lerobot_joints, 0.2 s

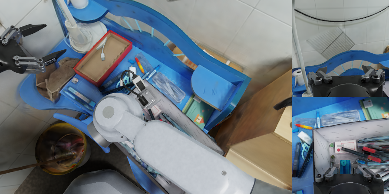R joints -161 -79 106 99 157 19 70, 424 80 86, 28 3 -96, -26 -96 -11, 27. L joints 99 -62 -73 -136 -40 35 22, 421 323 322, 93 -27 -26, -28 -96 0, 90. Camera 289 -29 780, 27 17 -95, 56 -83 1
{"right_j1.pos": -160.8, "right_j2.pos": -78.6, "right_j3.pos": 106.4, "right_j4.pos": 98.5, "right_j5.pos": 156.9, "right_j6.pos": 18.6, "right_j7.pos": 69.9, "right_grip.pos": 30, "left_j1.pos": 99.0, "left_j2.pos": -61.6, "left_j3.pos": -72.6, "left_j4.pos": -135.6, "left_j5.pos": -40.4, "left_j6.pos": 34.7, "left_j7.pos": 21.8, "left_grip.pos": 100}

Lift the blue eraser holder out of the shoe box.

{"right_j1.pos": -159.9, "right_j2.pos": -78.8, "right_j3.pos": 106.4, "right_j4.pos": 98.8, "right_j5.pos": 156.3, "right_j6.pos": 18.2, "right_j7.pos": 69.9, "right_grip.pos": 15, "left_j1.pos": 99.0, "left_j2.pos": -61.6, "left_j3.pos": -72.6, "left_j4.pos": -135.6, "left_j5.pos": -40.4, "left_j6.pos": 34.7, "left_j7.pos": 21.8, "left_grip.pos": 100}
